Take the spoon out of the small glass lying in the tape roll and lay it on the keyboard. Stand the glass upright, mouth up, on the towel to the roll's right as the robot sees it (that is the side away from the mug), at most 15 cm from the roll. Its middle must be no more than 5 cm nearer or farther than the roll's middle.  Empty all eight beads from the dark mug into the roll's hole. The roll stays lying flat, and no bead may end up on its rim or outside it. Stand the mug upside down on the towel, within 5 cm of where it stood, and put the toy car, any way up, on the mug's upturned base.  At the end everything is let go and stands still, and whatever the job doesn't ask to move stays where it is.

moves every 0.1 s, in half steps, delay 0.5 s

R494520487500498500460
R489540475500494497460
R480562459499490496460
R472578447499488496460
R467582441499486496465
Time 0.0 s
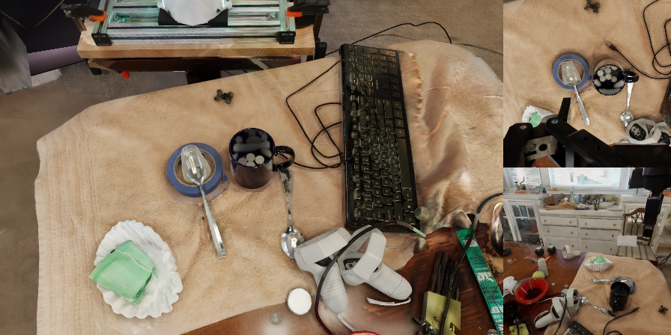C563 R496575339487599503599513505087e465494448

R464584438499486496475
R465582437499484496486
R465582437499484496500
R472560453499488499500
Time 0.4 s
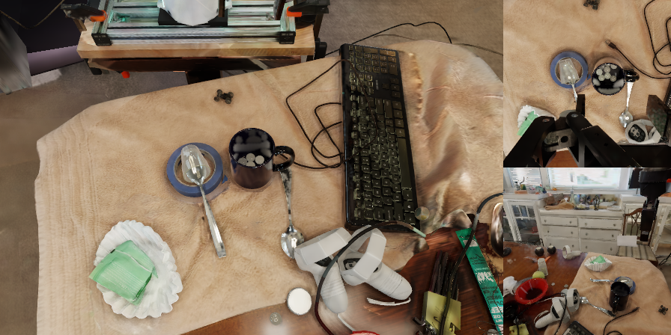C563 R495583335489599503599511508047e465493444

R472560453499488499500
R470562449497486500500
R468568443496484498500
R472556453497488500500
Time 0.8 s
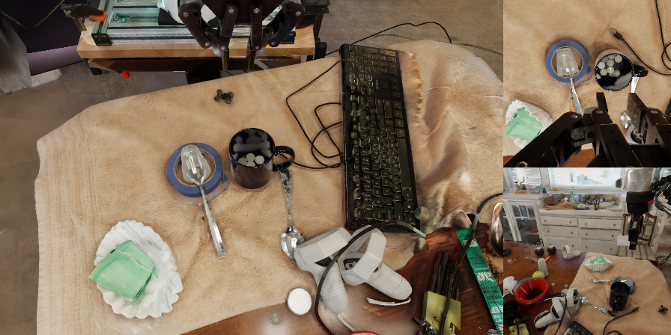C563 R491595327492600504599507514028e465494435

R472560450499488499500
R471564446499486499500
R468570437497484497500
R473554446497488500500
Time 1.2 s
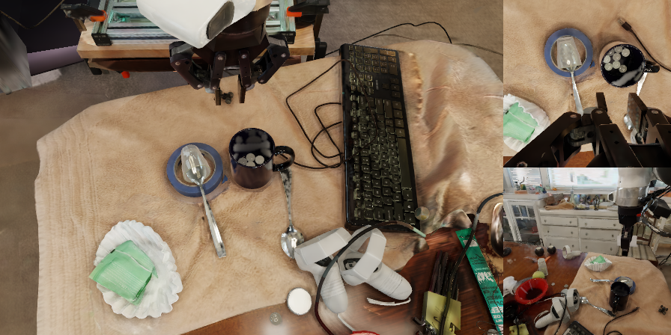C563 R489603322494600503598506518028e465495428

R472558442499488499500
R472562439497486497500
R470570433497484497500
R475556445499488499500
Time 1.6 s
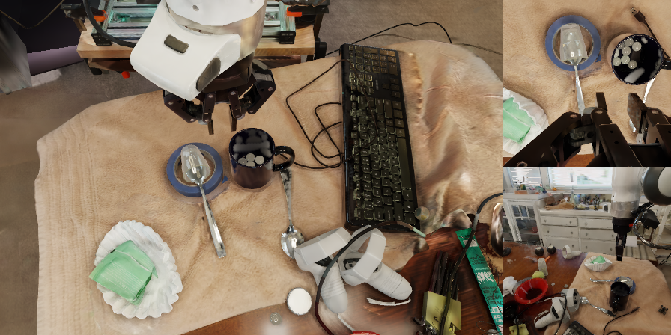C563 R485614316496600503597503523028e464497419

R476560452497490500500
R481556458497490500500
R482554462497490500500
R484550466497492500500
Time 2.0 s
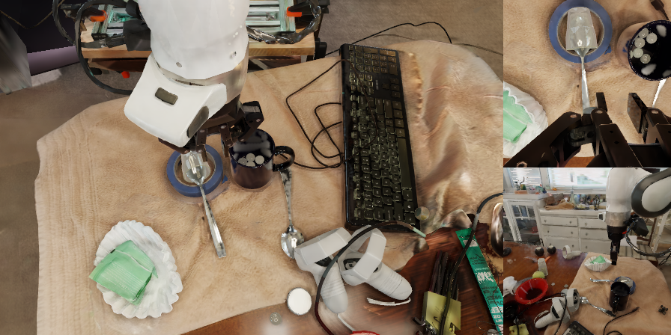C563 R483622311498600503596502527028e463499412

R482542468497492503500
R486528472497494503500
R487522477497494503500
R490518480496496501500
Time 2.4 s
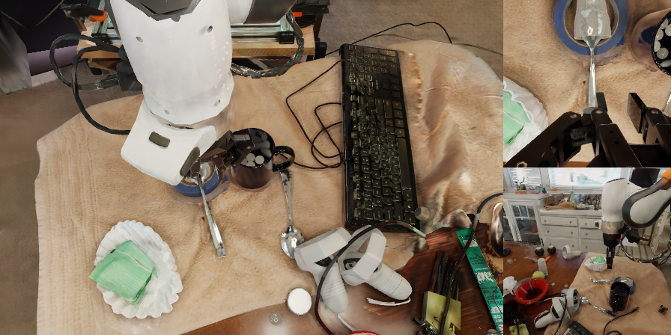C563 R481631307499600503595500530028e463503404

R488518481496496501500
R487518482497496503500
R487520485497496503500
R487520485497496503500
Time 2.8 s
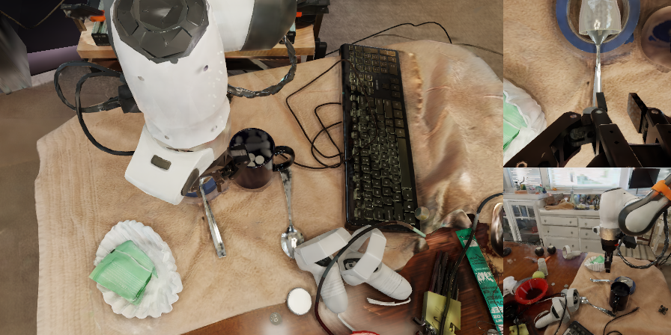C563 R480637305499600503595500531028e462505400

R488516484497496503500
R488510484
R488504484
R488500484497496503500
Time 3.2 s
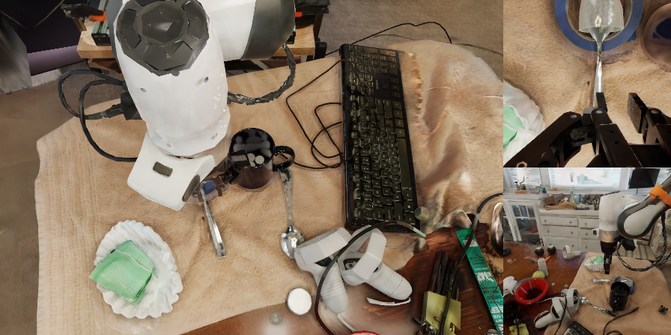C563 R480640305499600503595500531028e462506398

R488500484497496503500
R491500487
R493502493
R497502497
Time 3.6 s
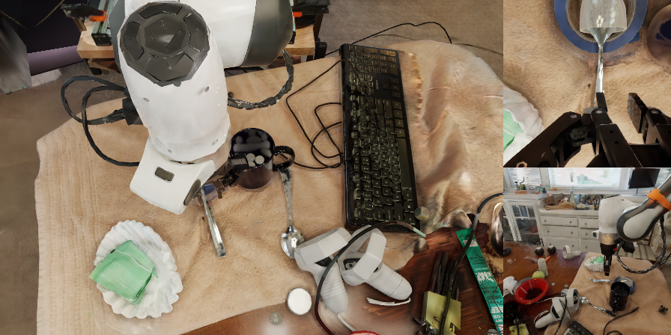C563 R480642305499600503595499531028e462507397

hold
hold
hold
hold
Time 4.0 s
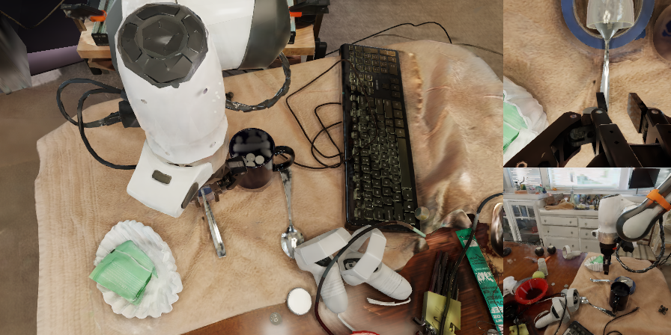C563 R479641303498600502594501533028e462507397

R500518500
R500536500
R500552500
R500560500
R500556500501502499500
R500546500
R501534499
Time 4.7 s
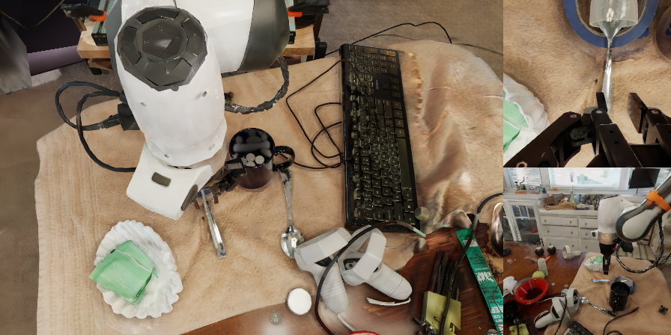C563 R479643303498600502594501533028e462508395

R500526497
R500520497
R500520497
R500520497
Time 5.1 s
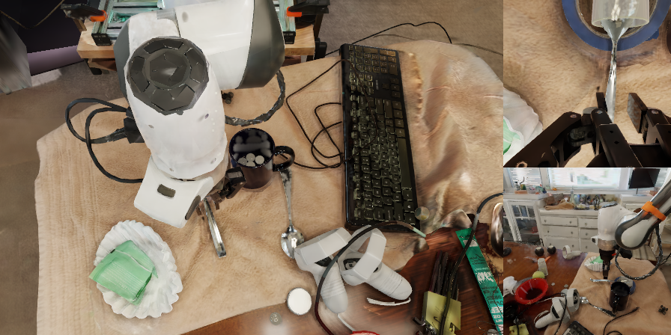C563 R479651303499600502594500534028e462511391

R501520499
R501514499
R501508499
hold
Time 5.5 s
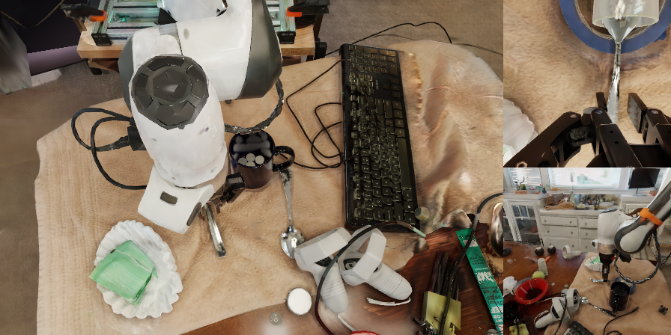C563 R479655303499600502594500534028e462513389

hold
hold
hold
hold
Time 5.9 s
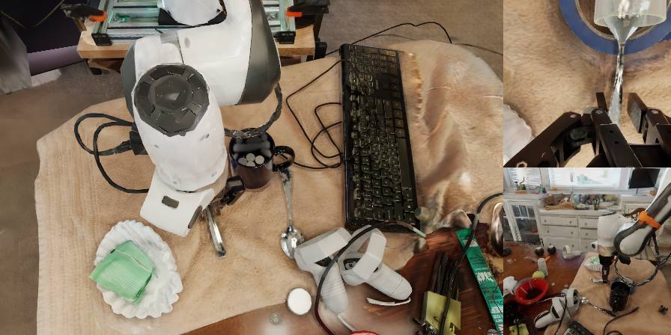C563 R479657303499600503594500534028e462514388

hold
hold
hold
hold
hold
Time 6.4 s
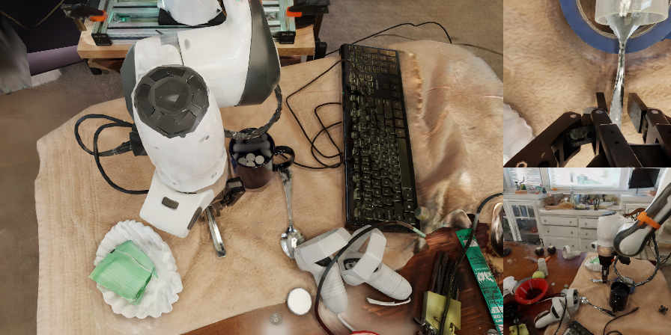C563 R479657303499600502594500533028e462515388

hold
R500500500501498499472
R500500500501498499472
R500500500501498499476
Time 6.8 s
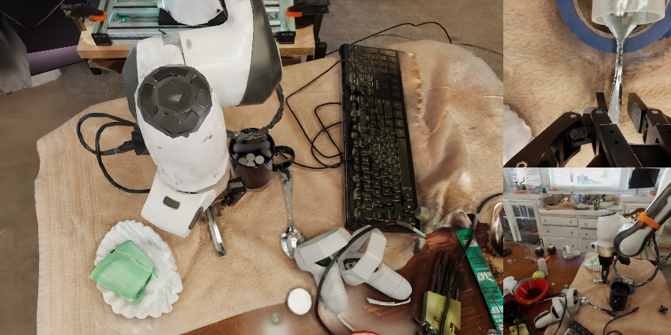C563 R479657303499600502594500533028e462515388

R500500500501498499486
R500500500501498499488
R500500500501498499488
R500500500501498499488
hold
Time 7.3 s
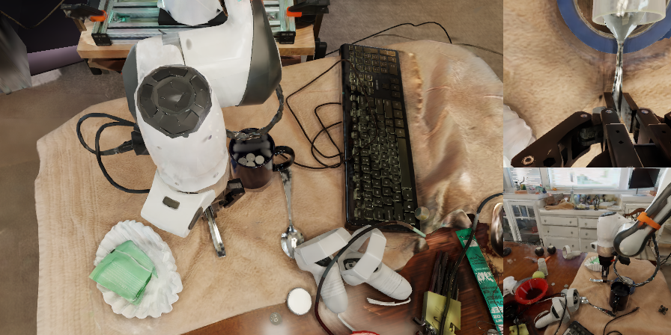C563 R479657303499600502594500533012e462515388

hold
hold
hold
hold
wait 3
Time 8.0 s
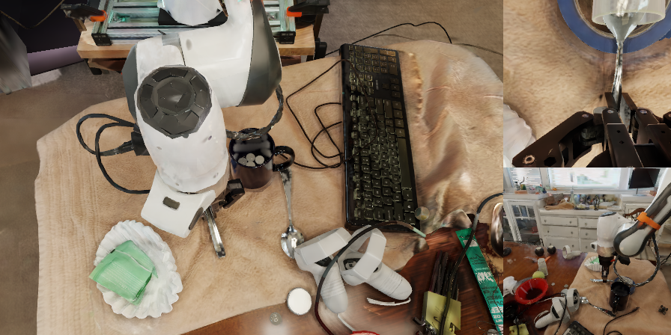C563 R479657303499600502594500533011e462515387

R505494493
R508490485
R511486474
R515484468
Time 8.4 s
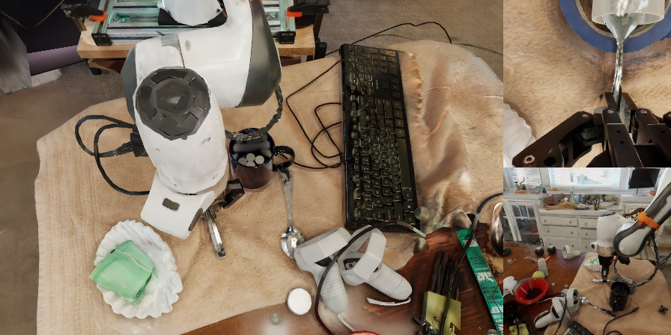C563 R479657302499600503594500534011e462515387

R521484457
R524484449
R530482441
R532482437
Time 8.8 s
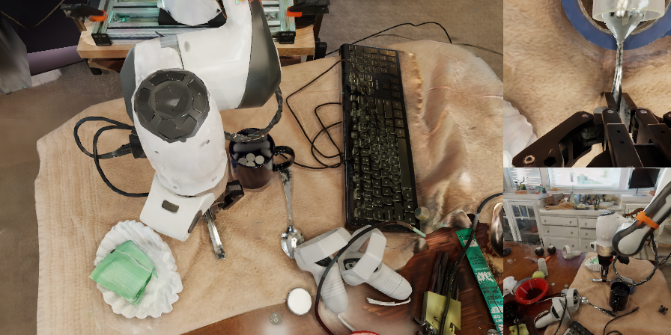C563 R479657301499600503594500534011e462515387

R530460446
R525440459
R521430476
R518426487
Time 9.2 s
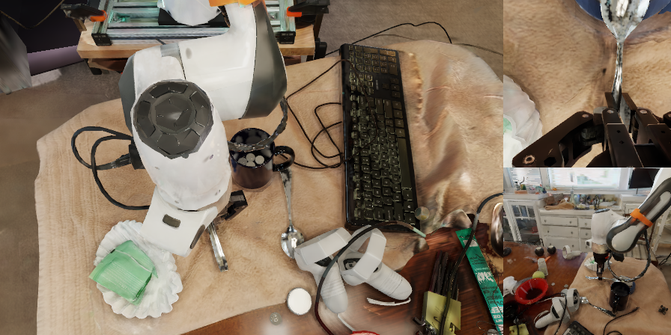C563 R481654294499600503594500534011e462517385

R513444499
R512462508
R509478513
R509486513
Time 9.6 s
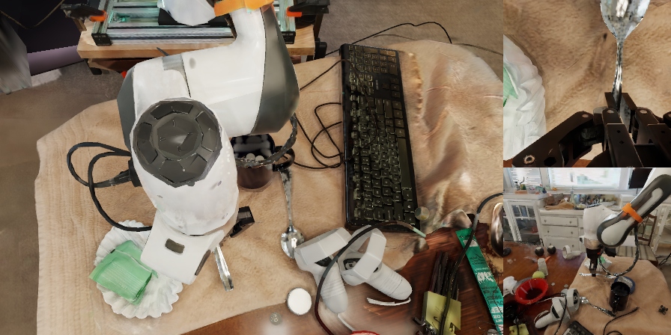C563 R483647286500600503594499534011e463519383

R509488513
R509488513
R508488512
R504490510
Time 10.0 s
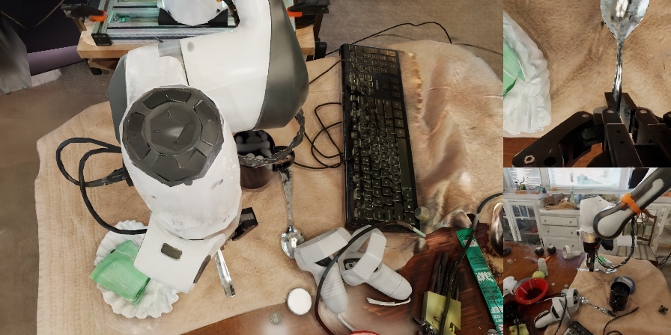C563 R484643285500600503594499534011e463518384

R498494510
R494498508
R494502505
R496502501
hold
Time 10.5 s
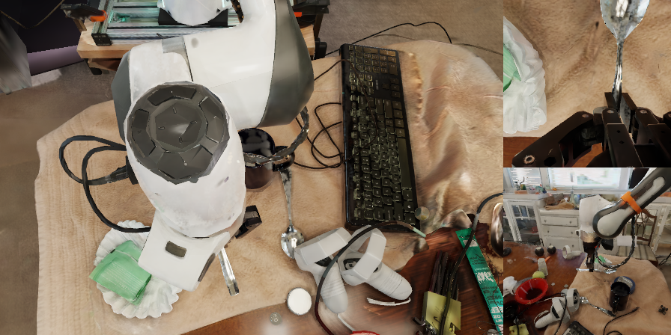C563 R486641286500600503594499534011e463517385

hold
R502502496
R502502496
R502502496
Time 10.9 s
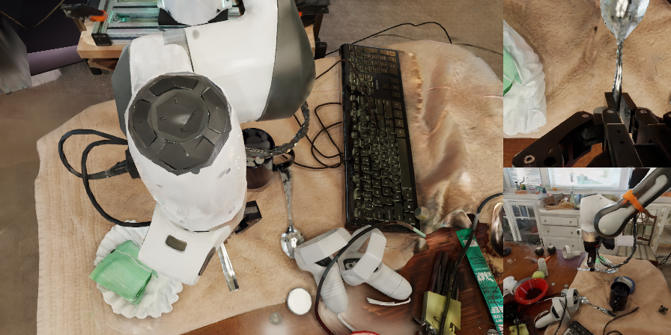C563 R485641287499600503594499534011e464517386

R502502496
R502502496
R502502496
R502502496
R515484502499504501490
R529466509499508501490
R553452520500512500490
R569444532500512500490
R574444544503514500490
R578456554504514502490
R579468558504514502490
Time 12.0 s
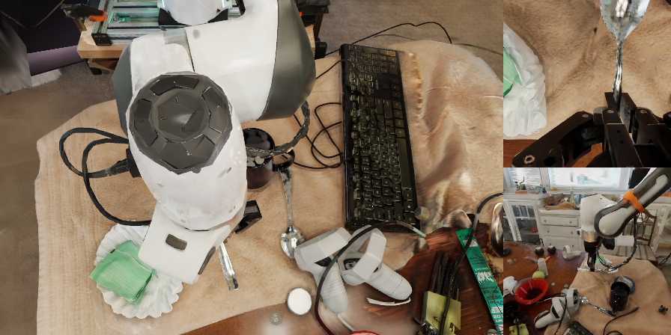C563 R486640287499600503595500532011e464516386

R580480560504514502490
R557488549506510500490
R557494546506510500490
R560496546504510502490
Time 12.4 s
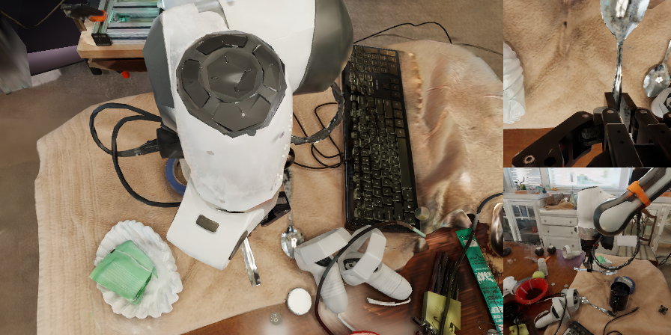C563 R497633289500600501597500526011e468513390

R571496549504512502490
R559494542504508502490
R561494542503508500490
R564494542503510500490
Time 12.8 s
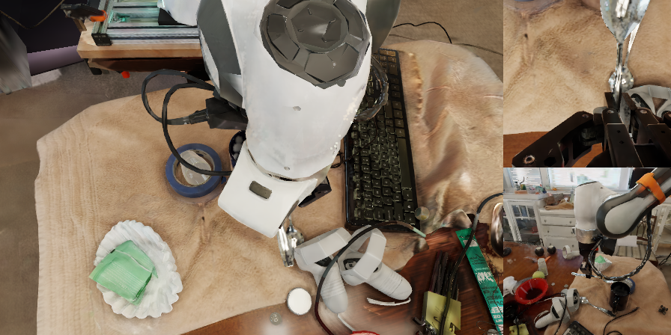C563 R509631295500600501598500520011e471511393

R572494545503512500490
R557494537501510501490
R563494540501510501490
R566496541501510501490
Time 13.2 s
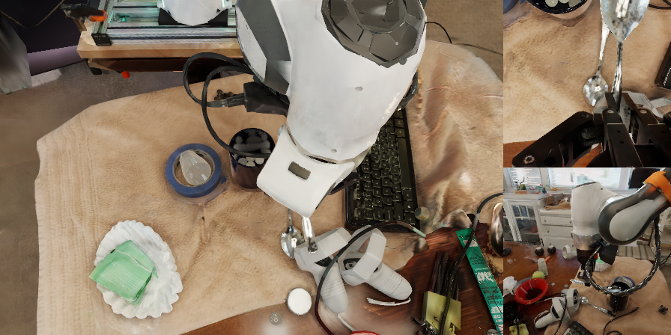C563 R520631301500600502599499515011e474510395

R574496544501512501490
R558498534501508501490
R560506535501508501490
R562516533501510501490
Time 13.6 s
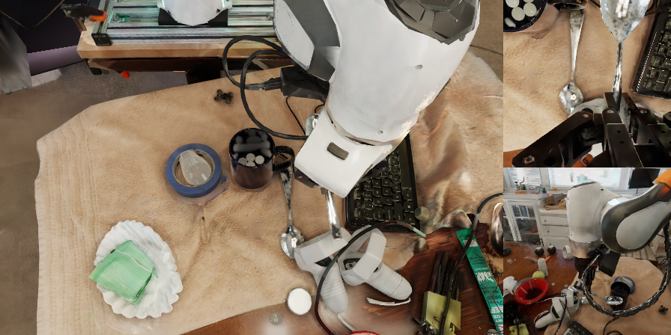C563 R531631306500600502600499509011e477510396

R572524535501512501490
R558524526501510501490
R558542520500510500490
R556556515500510500490
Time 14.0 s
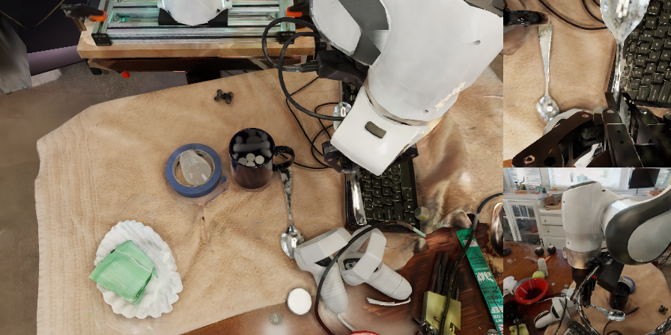C563 R540631311501600502600499505011e480510397

R560570513500512500490
R546558507499508501490
R545560503499508501490
R539556495497506503490
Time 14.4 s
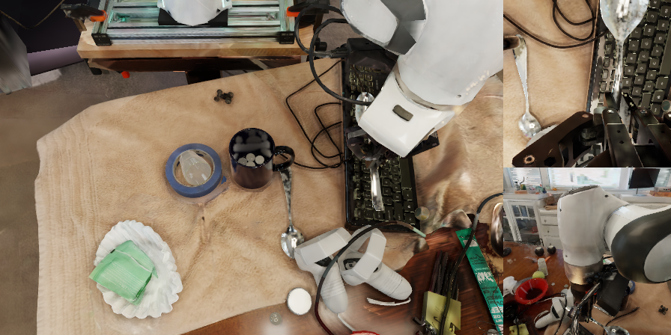C563 R549633317500600503600500499011e484511397

R533556492497506503490
R529554490497504503490
R525548489
R519534486
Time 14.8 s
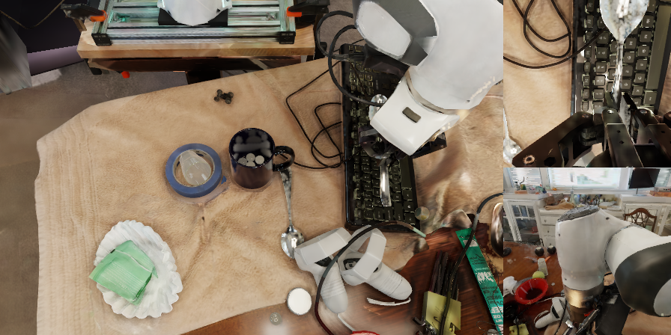C563 R557642322501600504600499493011e488515395

R514530482496500504490
R510526481
R508526482
R507528483
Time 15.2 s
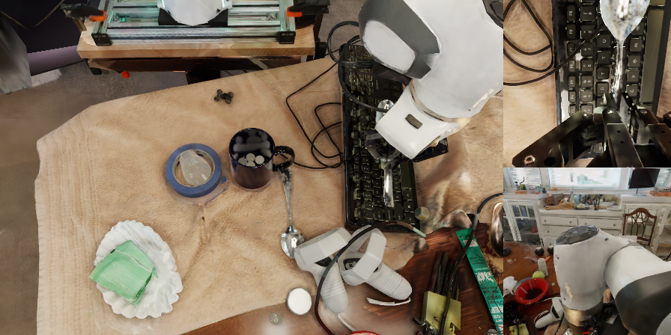C563 R560648323502600505600499490011e490517393

R507530483
R507530483
R505526482
R505518482
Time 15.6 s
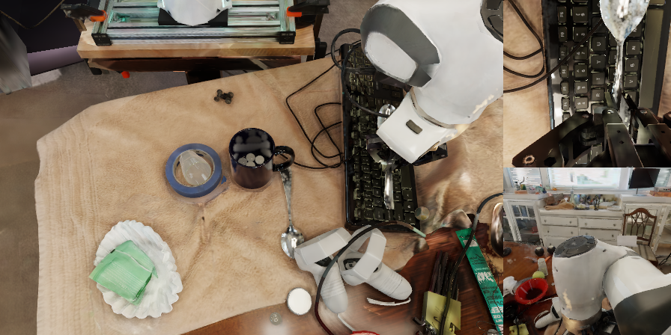C563 R561651324501600505599499489011e492520391

R505514482
R504510483
R505508485
R505508485
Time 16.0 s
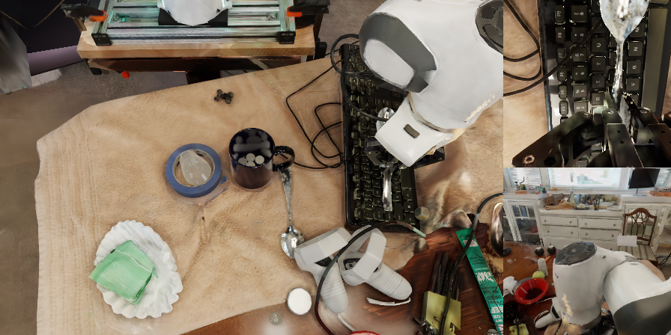C563 R562654324501600505599499489011e492521390

R505508488
R503508492
R502506496
hold
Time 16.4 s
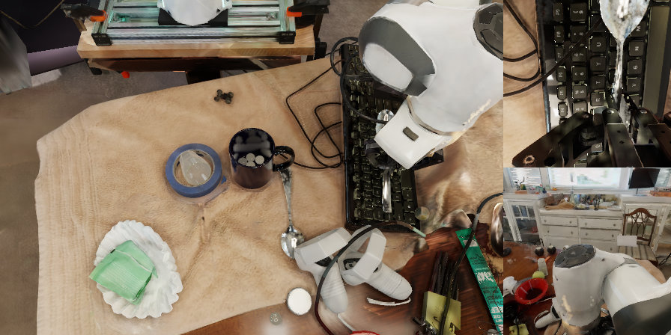C563 R562655323501600504599499489011e493522390

hold
hold
hold
hold
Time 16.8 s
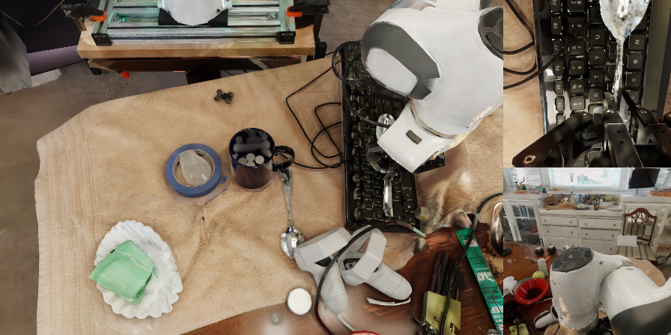C563 R562656321500600503600500490011e493523389

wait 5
R499498501501502499540
R499498501501502499540
R497472503501500499540
R496448501501500499540
R469408501500492497534
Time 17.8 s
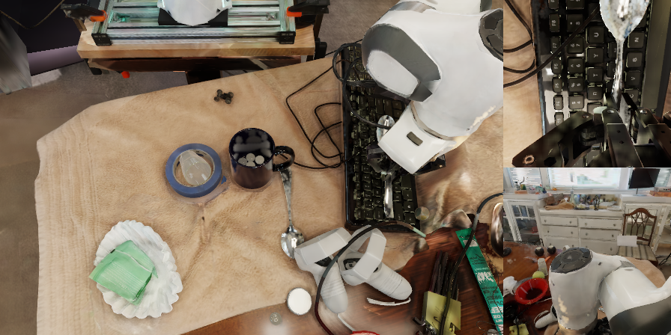C563 R562656321500600503600500490011e494523389

R445376504502484496524
R416382511504476496515
R398402518504474496505
R391430525506472495500
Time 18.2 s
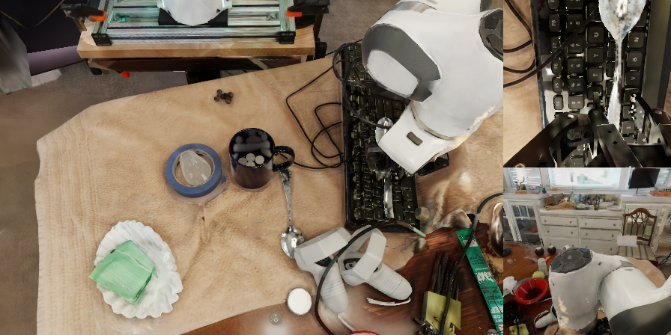C563 R562654320500600502599500490047e492521390

R415456531506478495500
R416474532506478495500
R416482529506478495500
R411484526505476493500
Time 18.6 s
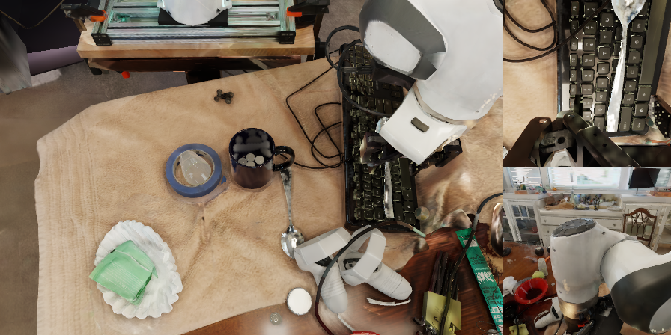C563 R555640317502600500600498497067e487515394

R425484521502480493500
R424484517500480492500
R421486517499478490500
R414486515499478490500
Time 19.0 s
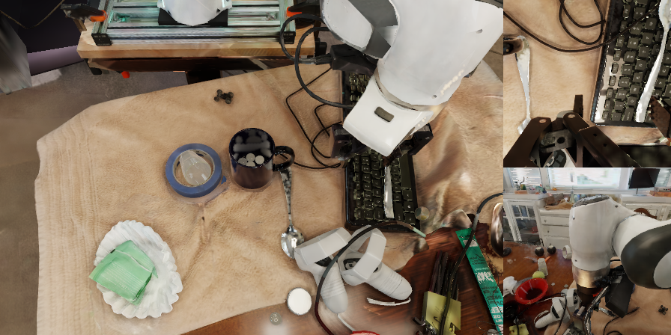C563 R540636319502600503600498508067e479509399

R428486513499482490500
R426486513499480490500
R424486514499478490500
R414486512499476490500
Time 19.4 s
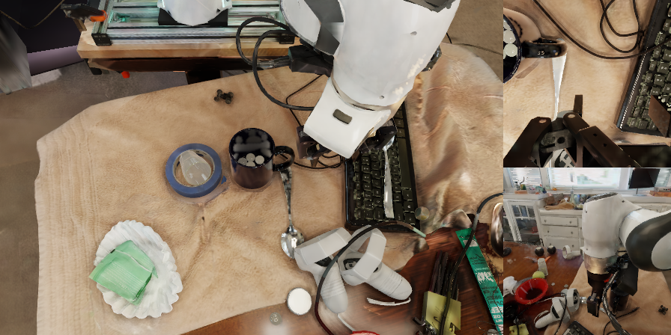C563 R529636319502600504599497515067e475506401

R430486512498482491500
R427486509498482491500
R424488508496480490500
R413488508496478490500
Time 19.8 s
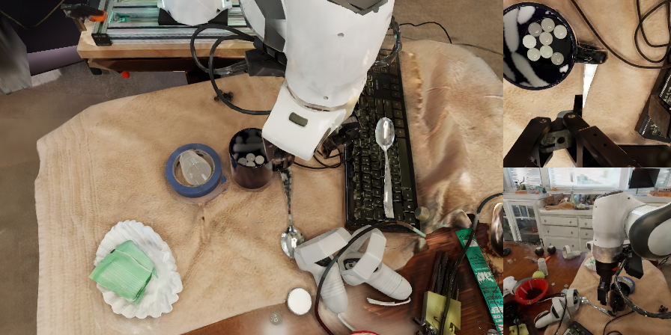C563 R517636320504600505597495523067e471504404

R426488507495482491500
R422488505495482491500
R422486505495480491500
R413486505496478490500
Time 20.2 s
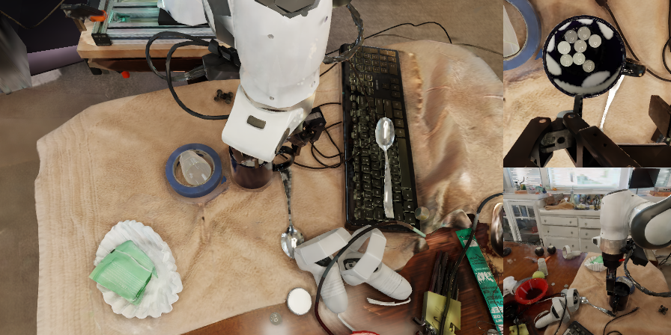C563 R505636320505600507595493531067e467502406

R429486504496482493500
R430488506496482493500
R437490508496482493500
R443490508498482491500
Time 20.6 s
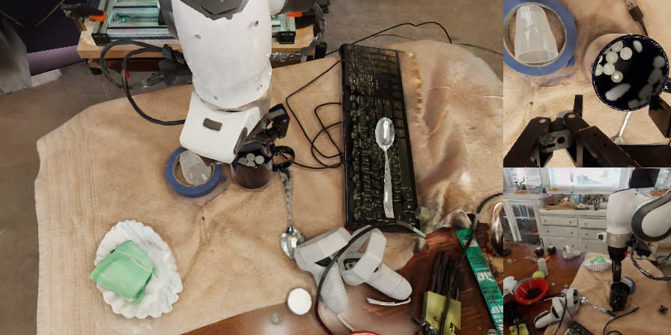C563 R493636320507600507592491539067e464501408

R447490507498484491500
R456488507499486493500
R470488508498490494500
R481494509498492494500
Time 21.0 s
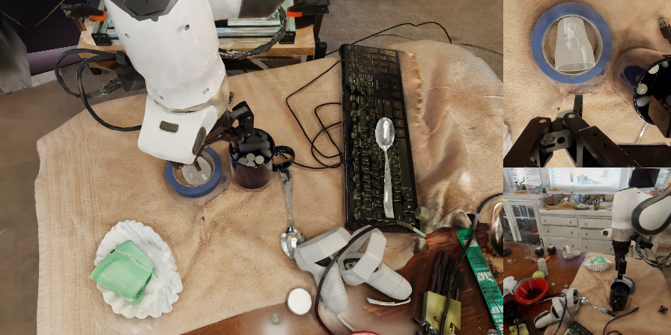C563 R481636320508599507588490546067e461500409

R491500511499492493500
R492504509499494493500
R493506507498494494500
R493510504498494494500
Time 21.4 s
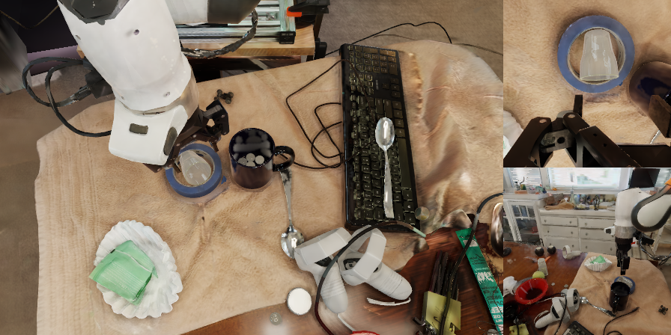C563 R473636320508599507585489551067e460500410

R493514501498494494500
R496512498496496496500
R496508496496496496500
R498504494496496496500
